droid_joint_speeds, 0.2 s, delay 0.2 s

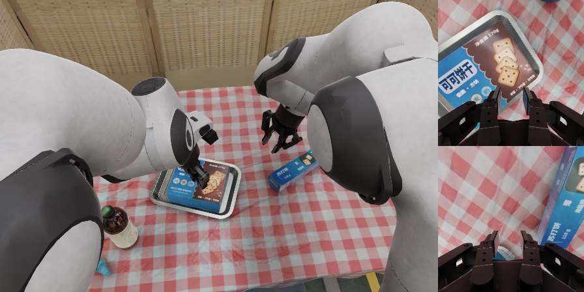R joints 27 22 -27 -124 38 132 -20, 530 -199 100, -9 30 -95, -81 -58 -11, 31. L joints -42 7 17 -141 -30 145 11, 419 26 120, -10 -23 -97, -81 -55 21, 31. Camera 13 18 837, 58 -7 -81, -11 -99 1

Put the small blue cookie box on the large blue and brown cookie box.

[-0.21, 0.09, 0.01, 0.16, -0.05, -0.12, -0.34, 0.63, -0.12, 0.07, -0.08, 0.07, 0.03, 0.09, -0.45, 0.63]
